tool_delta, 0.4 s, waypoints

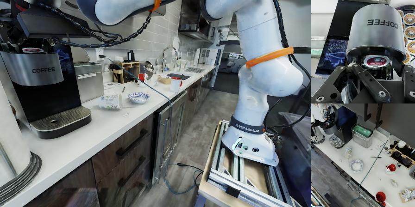R -365 30 410, -59 70 41, -51 8 -86, 62. Camera 334, 3 41 91, 100 -7 0

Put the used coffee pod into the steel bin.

R500498498500500500447
